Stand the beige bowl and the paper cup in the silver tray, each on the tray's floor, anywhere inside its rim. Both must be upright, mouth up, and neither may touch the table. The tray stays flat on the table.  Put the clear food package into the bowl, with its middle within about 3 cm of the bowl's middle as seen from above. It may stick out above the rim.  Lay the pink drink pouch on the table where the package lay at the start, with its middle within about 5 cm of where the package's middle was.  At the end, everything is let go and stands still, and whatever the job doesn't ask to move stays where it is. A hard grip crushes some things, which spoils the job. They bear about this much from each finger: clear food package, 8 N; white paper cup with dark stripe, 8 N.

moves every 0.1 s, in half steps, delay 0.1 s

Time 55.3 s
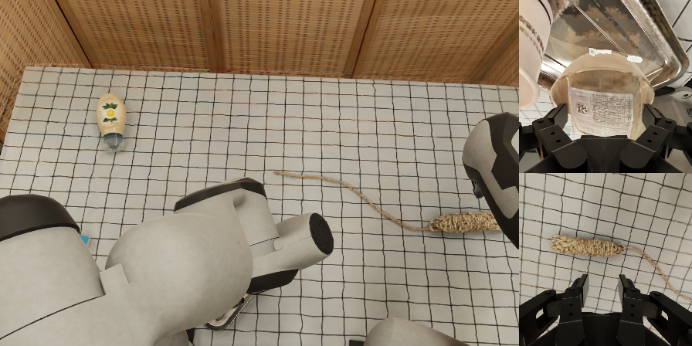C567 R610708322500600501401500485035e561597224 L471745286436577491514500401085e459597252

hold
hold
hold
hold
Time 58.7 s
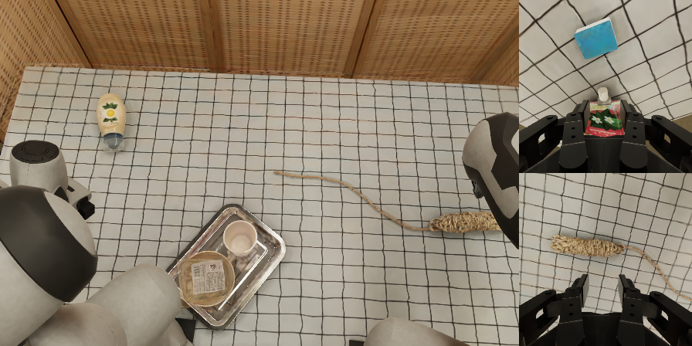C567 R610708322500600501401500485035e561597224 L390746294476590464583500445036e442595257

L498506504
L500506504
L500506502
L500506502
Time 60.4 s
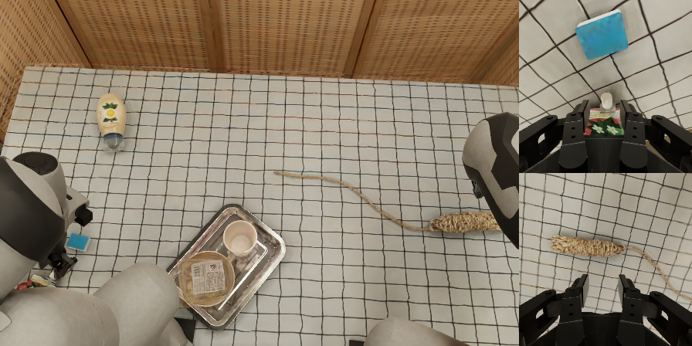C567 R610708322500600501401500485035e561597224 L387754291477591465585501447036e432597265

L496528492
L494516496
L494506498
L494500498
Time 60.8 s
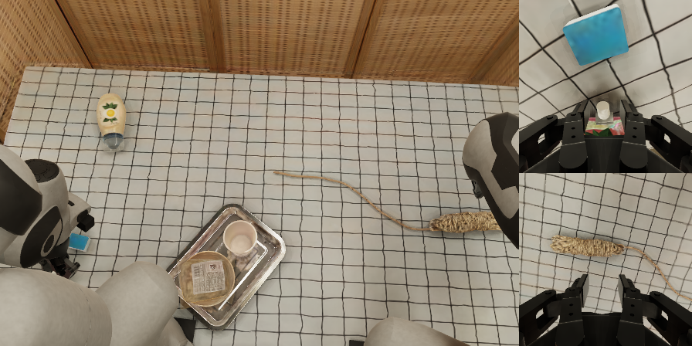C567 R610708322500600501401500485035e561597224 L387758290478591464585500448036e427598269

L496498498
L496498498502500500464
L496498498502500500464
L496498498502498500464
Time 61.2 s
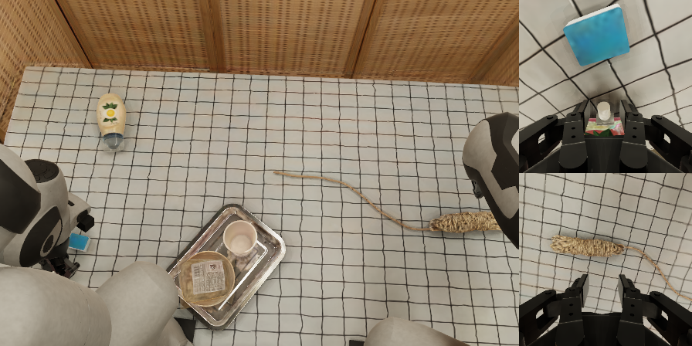C567 R610708322500600501401500485035e561597224 L387758290478591464585500447029e427598269

L500500500500500500478
L500500500500500500486
L500500500500500500486
L500500500500500500486
L500488502
L500474504
L505444522500494500490
L508412542500488500490
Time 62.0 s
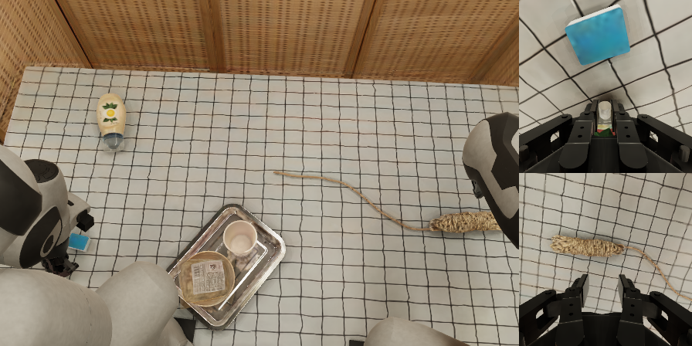C567 R610708322500600501401500485035e561597224 L387757291479591464586500450014e430598267

L520378573498482502490
L531354597498478504490
L556366619498476504490
L575388632500474500490
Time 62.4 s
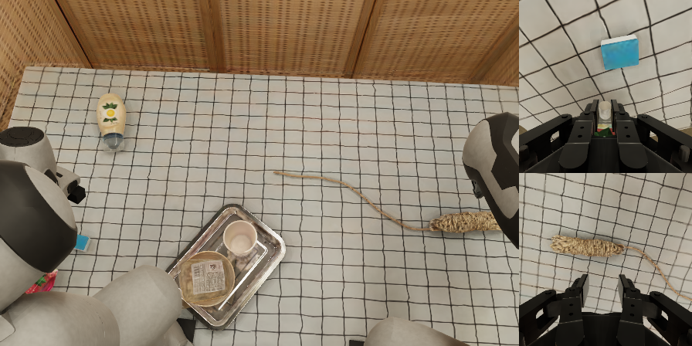C567 R610708322500600501401500485035e561597224 L389742304483591461592501462014e437596263

L595426639500472498490
L605456641498468496490
L615480640496466494490
L621496642494466492490
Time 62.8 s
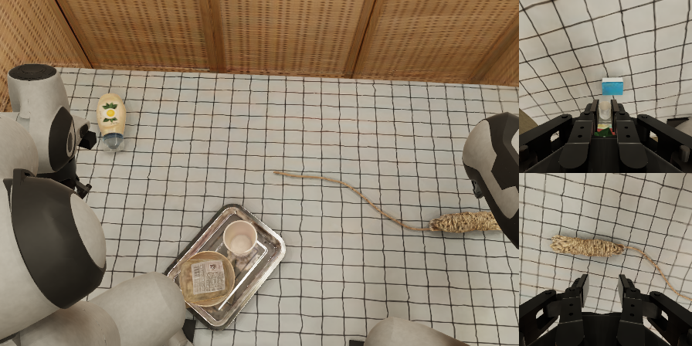C567 R610708322500600501401500485035e561597224 L401731326487592462597504475014e441596265

L629504640492464492490
L635504636492462492490
L644502625492460490490
L652496617494460490490
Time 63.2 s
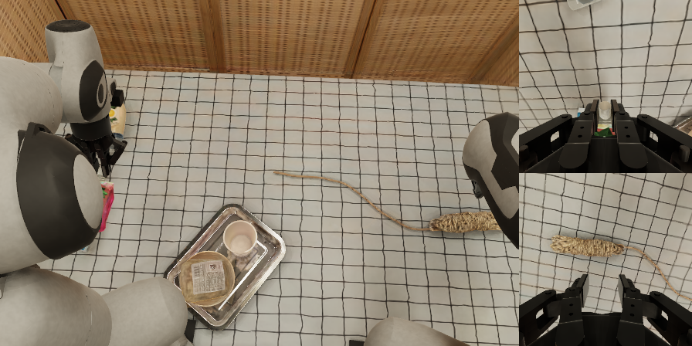C567 R610708322500600501401500485035e561597224 L419733347494592460600504494014e438599279

L659494604494458490490
L665492596494458492490
L663504596494460492490
L659516598494462492490
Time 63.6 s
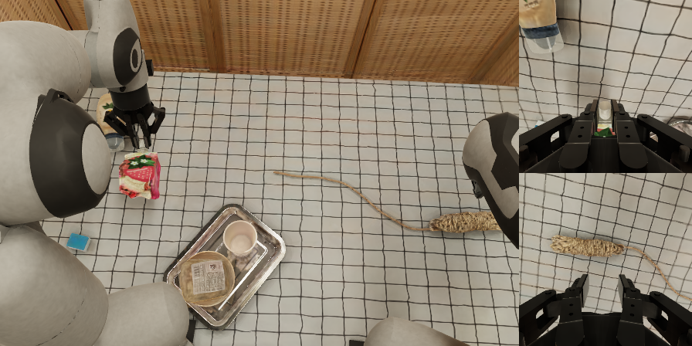C567 R610708322500600501401500485035e561597224 L439735363503592461599503516014e437605292

L630546586494468490490
L602570573494476490490
L568580547496484490490
L546578530496490490490
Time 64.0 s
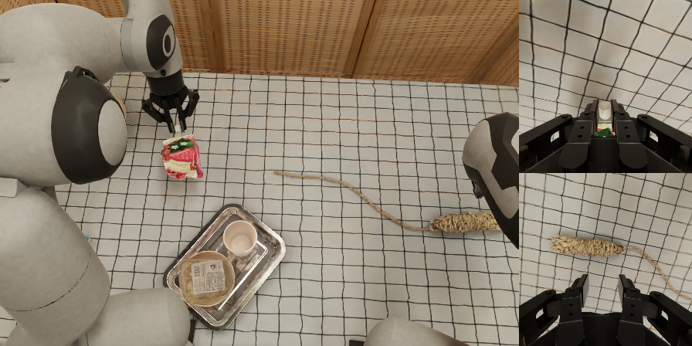C567 R610708322500600501401500485035e561597224 L454745374508592461596504529014e437613304

L531558515498494490490
L522538509498498492490
L522518507500498494490
L522506507
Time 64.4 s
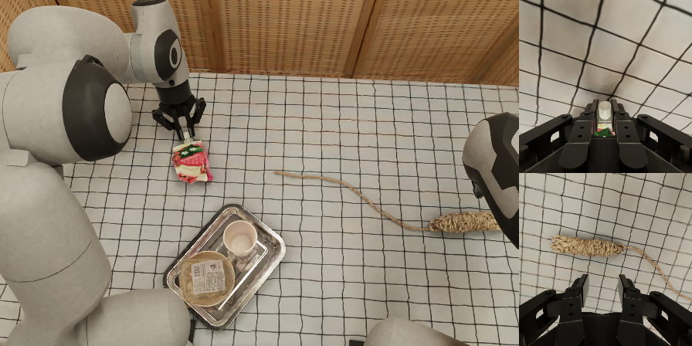C567 R610708322500600501401500485035e561597224 L455756375511591459595502531014e436619312

L524496505
L524492505
L522492505
L522494505
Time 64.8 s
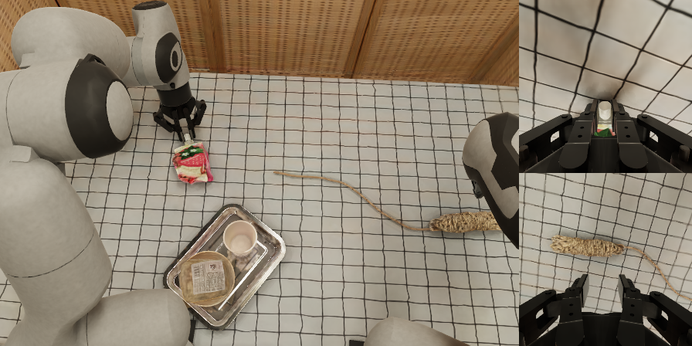C567 R610708322500600501401500485035e561597224 L455758376511591459595502531014e436620313

L522494505
L522494505
L522494505
L522494505
L522494505
L522494505
L522494505
L522494505
L522494505
L522494505
L522494505
L522494505
L522494505
L522494505502502496522
L522494505502502496522
L522494505502502494522
L522494503502500494514
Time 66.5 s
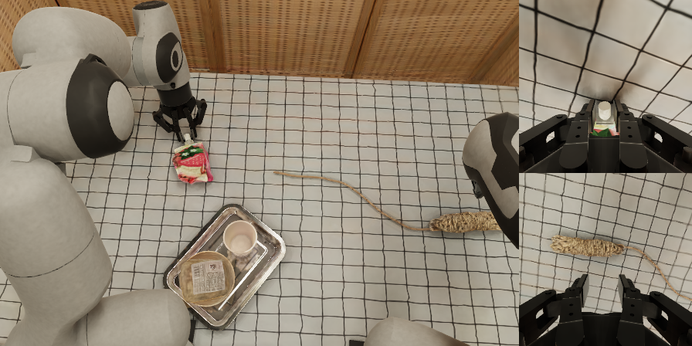C567 R610708322500600501401500485035e561597224 L455758376511591460595502531034e436620313

L518494501
L508494500
L500494500
L498494500
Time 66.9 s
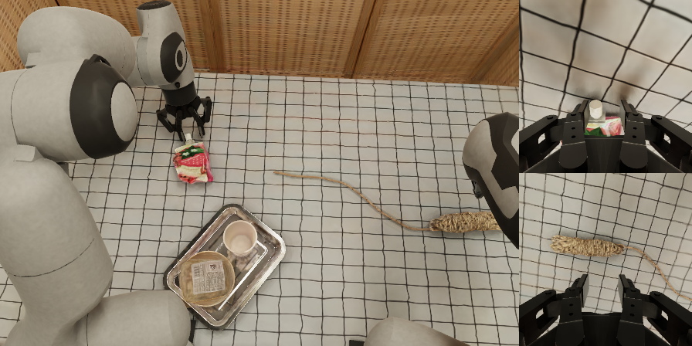C567 R610708322500600501401500485035e561597224 L458758376513591460595501532036e437620313

L496496498
L498496498
L498496496
L498496496
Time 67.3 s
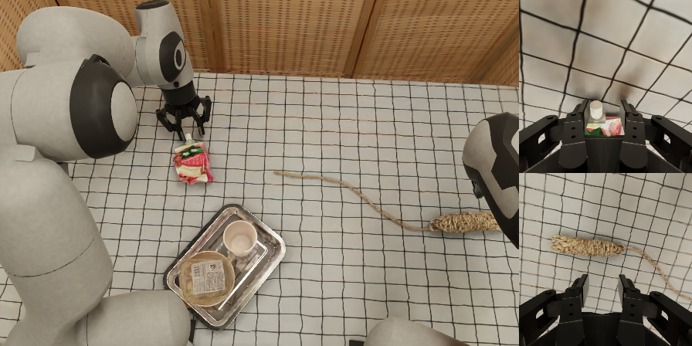C567 R610708322500600501401500485035e561597224 L458758376514591460595500531036e437620313

L496484502
L494474506
L491440520
L487410531
L484372539
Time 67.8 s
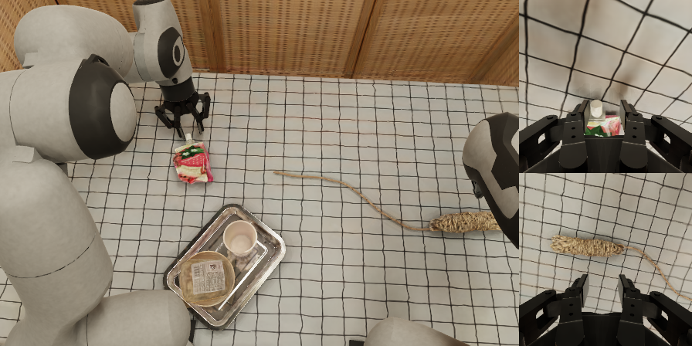C567 R610708322500600501401500485035e561597224 L457753379514591461595499532036e437619311

L482348543500502502500
L484358535510502505500
L487380525520500509500
L492408506518500509500
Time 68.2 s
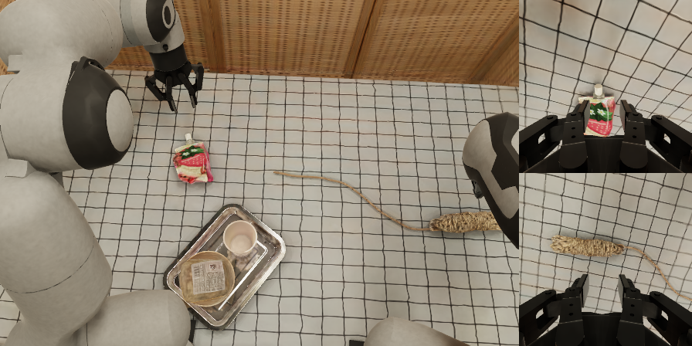C567 R610708322500600501401500485035e561597224 L455734387513592464595499531036e438615307

L494426492514500507500
L497450484508500506500
L499466482
L501484482
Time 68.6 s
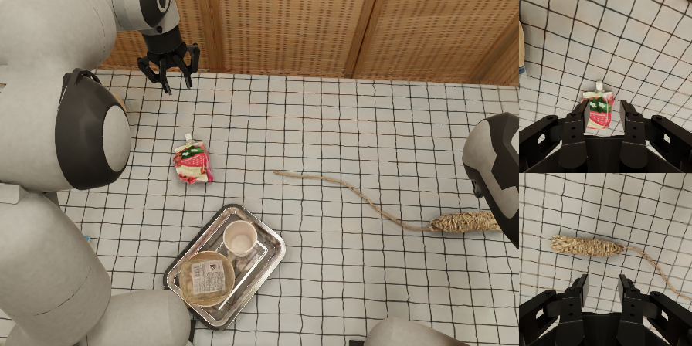C567 R610708322500600501401500485035e561597224 L454722389511595472595498531036e439609299

L501494482
L501500482
L501502482
L501500484
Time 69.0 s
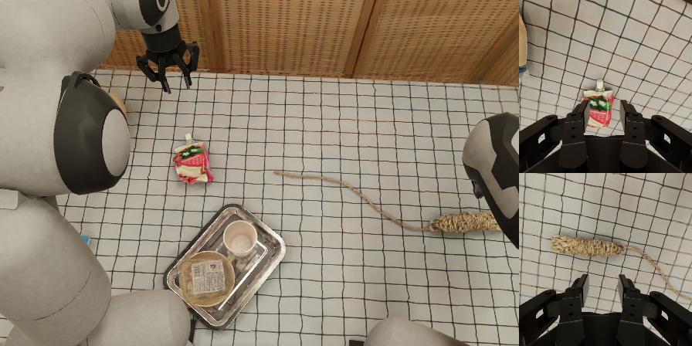C567 R610708322500600501401500485035e561597224 L454721388510595472595499531036e439608298

L500496490
L500496494
L498496498
hold
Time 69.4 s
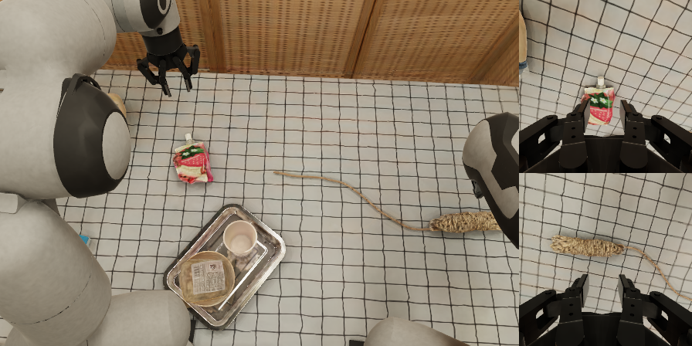C567 R610708322500600501401500485035e561597224 L454721387510595471595499530036e440607297

hold
hold
hold
hold
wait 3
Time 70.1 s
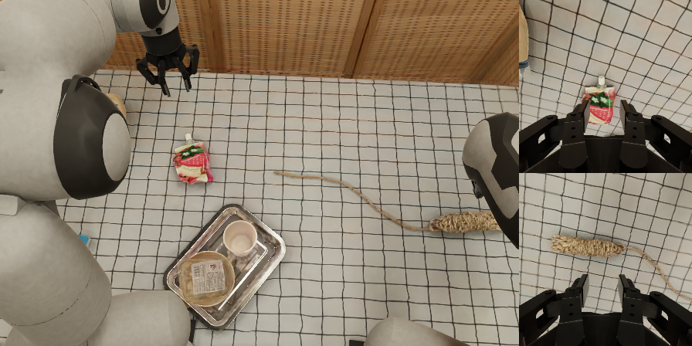C567 R610708322500600501401500485035e561597224 L454720386510595472595499531036e440607297

hold
hold
hold
hold
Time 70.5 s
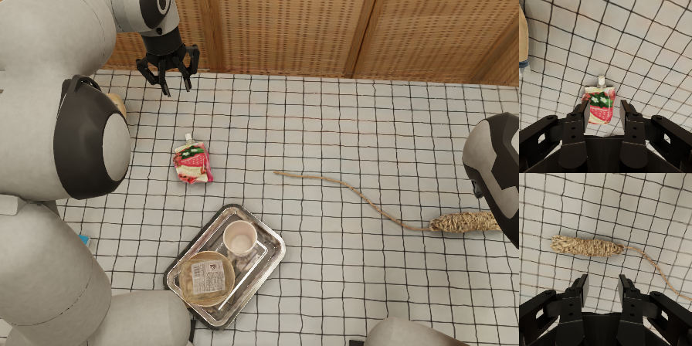C567 R610708322500600501401500485035e561597224 L454720386510595472595500531036e440607297

hold
hold
hold
hold
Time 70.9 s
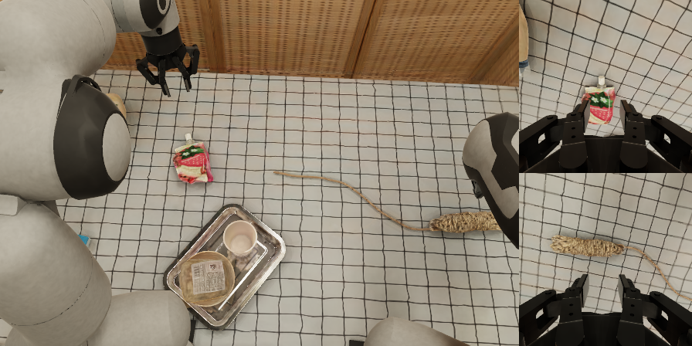C567 R610708322500600501401500485035e561597224 L454720386510595472595500531036e440607297

hold
hold
hold
hold
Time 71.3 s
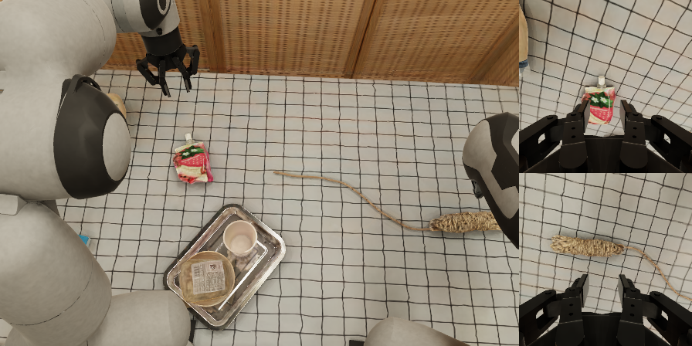C567 R610708322500600501401500485035e561597224 L454721386510595471595500531036e440607297

done
